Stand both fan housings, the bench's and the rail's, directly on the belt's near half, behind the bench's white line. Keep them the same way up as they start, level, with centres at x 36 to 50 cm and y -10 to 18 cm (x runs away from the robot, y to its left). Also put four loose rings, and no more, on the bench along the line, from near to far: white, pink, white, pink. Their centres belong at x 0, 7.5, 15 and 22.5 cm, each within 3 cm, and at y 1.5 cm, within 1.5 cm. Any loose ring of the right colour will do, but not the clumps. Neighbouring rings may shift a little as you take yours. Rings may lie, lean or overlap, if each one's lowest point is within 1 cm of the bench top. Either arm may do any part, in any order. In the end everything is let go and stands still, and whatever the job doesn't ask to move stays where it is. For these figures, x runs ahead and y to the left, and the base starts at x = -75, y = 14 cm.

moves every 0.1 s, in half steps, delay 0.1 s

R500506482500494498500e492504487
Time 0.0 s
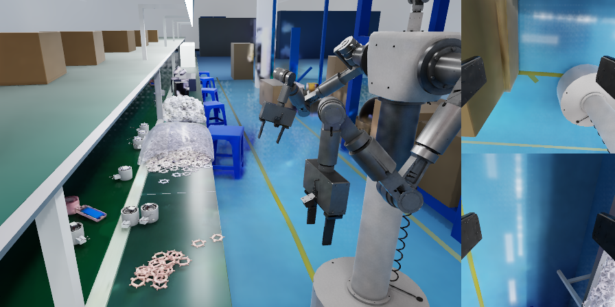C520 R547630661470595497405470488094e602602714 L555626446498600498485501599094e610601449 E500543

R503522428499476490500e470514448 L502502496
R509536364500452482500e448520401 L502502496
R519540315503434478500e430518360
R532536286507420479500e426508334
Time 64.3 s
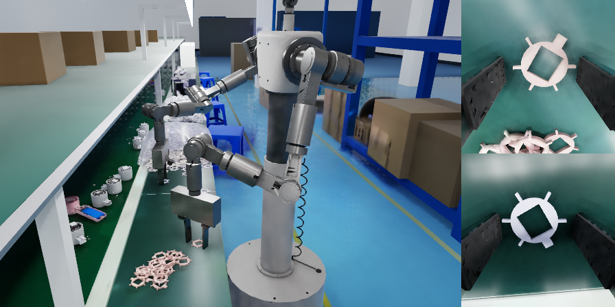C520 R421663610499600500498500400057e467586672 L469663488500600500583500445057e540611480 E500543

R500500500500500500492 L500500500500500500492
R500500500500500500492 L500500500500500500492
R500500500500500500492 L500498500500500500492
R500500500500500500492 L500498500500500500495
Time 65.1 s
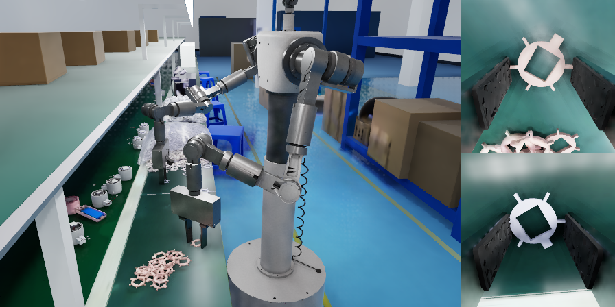C520 R421663610499600500498500400042e467586672 L469663488499600500583501445049e540611480 E500543

R500478500500500500506 L500478500
R500456500 L500456500
R503462496 L497462505
R502474490 L494474509
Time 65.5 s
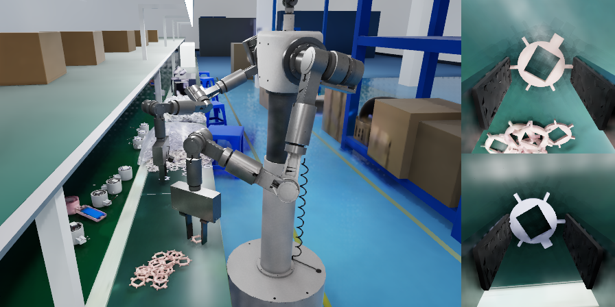C520 R421659610499600501498501400042e467585672 L469658488500600500583500444049e539610479 E500543

R502486492 L497486505
R500496498 L498496502
hold
hold
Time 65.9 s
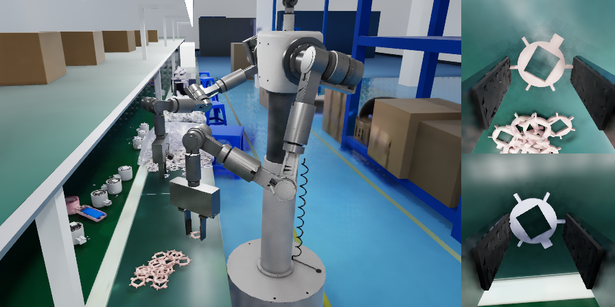C520 R421656609499600501498501400042e467584671 L468656489499600500583500445049e537610480 E500543

R510502461495486505500e507500487
R534508380487458516500e523498458
R561508327481440523500e537494436
R556502358484450517500e530494449
R528498438493478507500e514496478
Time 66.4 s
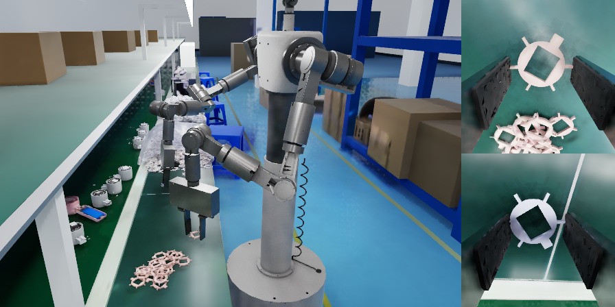C520 R430657584490599489529492405042e471583664 L468656489499600500583500444049e537610480 E500543

R504500491
hold
hold
hold
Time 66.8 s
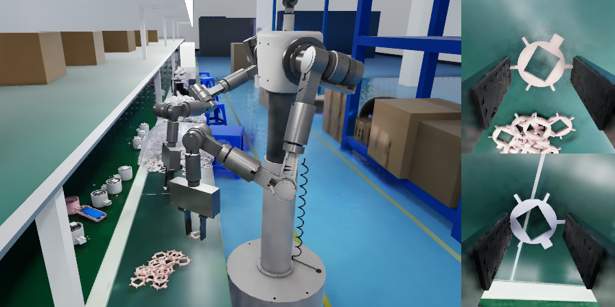C520 R432657579489598486535491407042e472583661 L468656489499600500583500445049e537610480 E500543

R500510502
R501522504
R501518504
R500512502
R500510500
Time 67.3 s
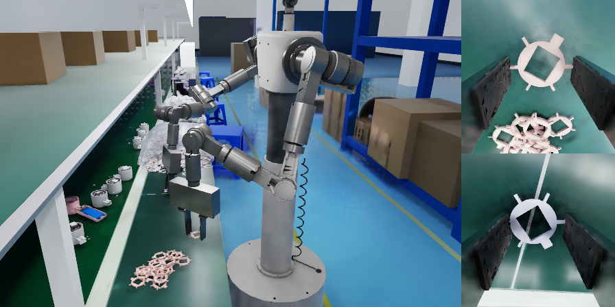C520 R432660579489598486535491407042e473584661 L468656489499600500583500445049e537610480 E500543

R500506500500500500521
R500502500500500500521
R500500500500500500506
hold
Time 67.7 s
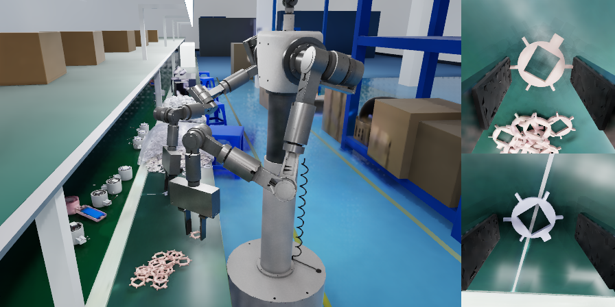C520 R432661579489598486535491407063e473585661 L468656489499600500583500445049e537610480 E500543

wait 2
R500478500
R500460500
R512448533e496518530
R524440566e495538558
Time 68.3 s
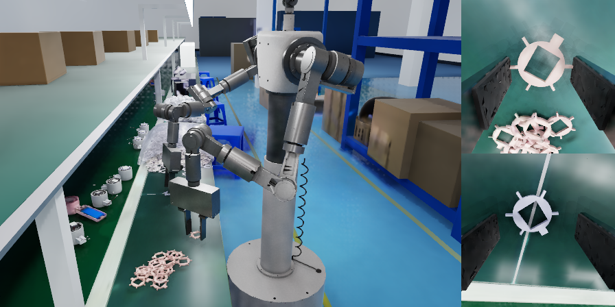C520 R433656580488598486536491407063e472585663 L468656489499600500583500445049e537610480 E500543

R527444581
R525444580
R525442578
R527442579
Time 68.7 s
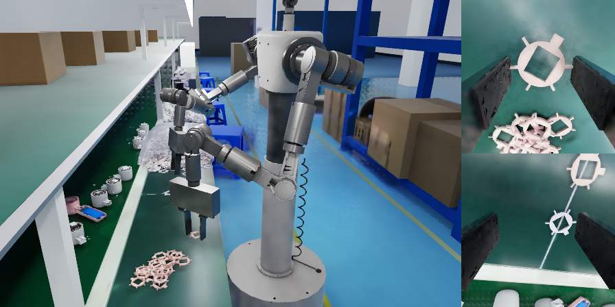C520 R439641599488598486535491407063e470592677 L468656489499600500583500445049e537610480 E500543

R527442579
R525442576e503516535
R514468544e508512512
R502494511
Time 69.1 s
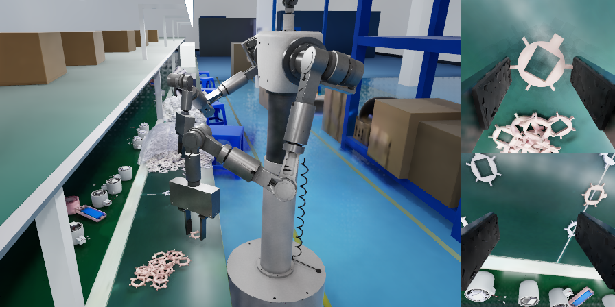C520 R444631612488598486535491407063e469594685 L468656489499600500583500445049e537610480 E500543

hold
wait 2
L480502529502500500500e485498513
L428504598507502504500e442490546
L375496677513504507500e396472581
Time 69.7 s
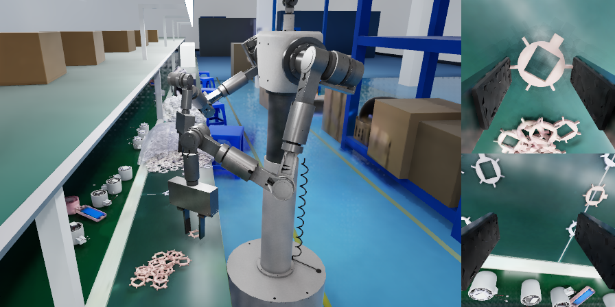C520 R444630613488598486535491407063e469595685 L465656494500600501583501445049e532608484 E500543

L350478729515506509500e368450606
L358458737508510512500e371434613
L388448704504510513500e394430601
L432460625500506508500e438450565
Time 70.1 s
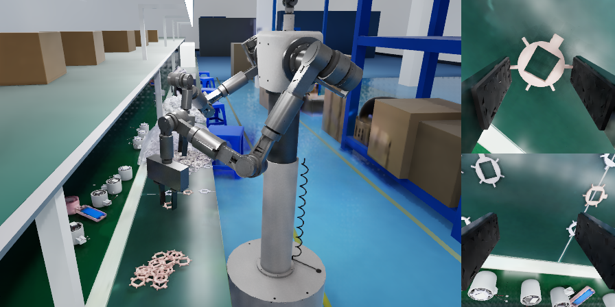C520 R444630613488598486535491407063e469595685 L436652541493599509580511441049e510599503 E500543

L474482548e475478526
L494494509
hold
hold
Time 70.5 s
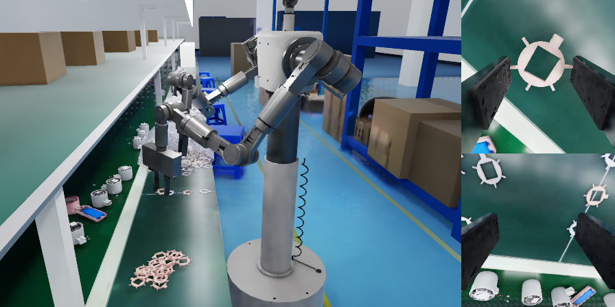C520 R444630613488598486534491407063e470595686 L430647552491599509579513440049e501593511 E500543

hold
L494502509500504502500e497498504
L483510535499518504500e487488516
L469518565499532506500e473472531
L457524583496542507500e463460544
L452524586492548509500e459450553
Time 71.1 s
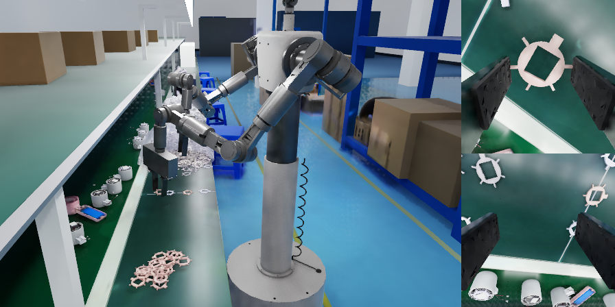C520 R444630613488598486535491407063e469595686 L425652561490599509567514427049e498590515 E500543

L452522578492546511500e463448554
L453516564491540513500e468452549
L462510546492532511500e476460540
L477504524495520505500e485474526
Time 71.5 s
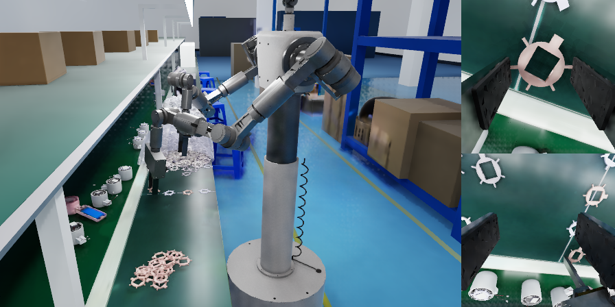C520 R444630613488598486535491407063e469595686 L416657576485599507538512408049e491580525 E500543

L492500509498508502500e494488511
hold
hold
hold
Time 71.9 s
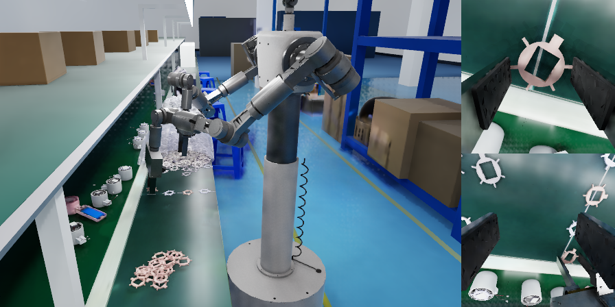C520 R444630613488598486535491407063e469595686 L414657578484598506532511406049e490578528 E500543

hold
L500510502
L499522504
L500520502
L502512502
L500510500
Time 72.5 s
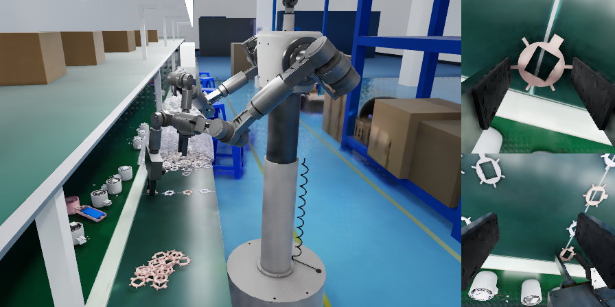C520 R444630613488598486535491407063e469595686 L413660578483598506532511406049e490578529 E500543

L500506500500500500514
L500500500500500500514e505506507
hold
hold
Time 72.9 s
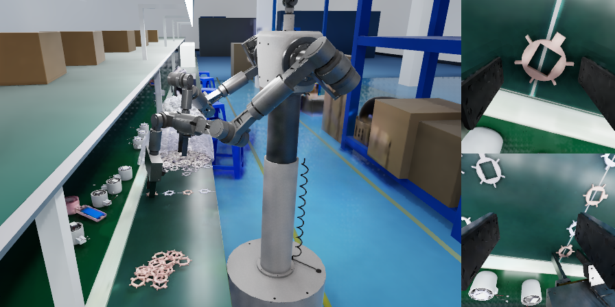C520 R444630613488598486535491407063e469595686 L413661578483598506532512406063e491578529 E500543

hold
hold
L500480500
L500460500
L534446484
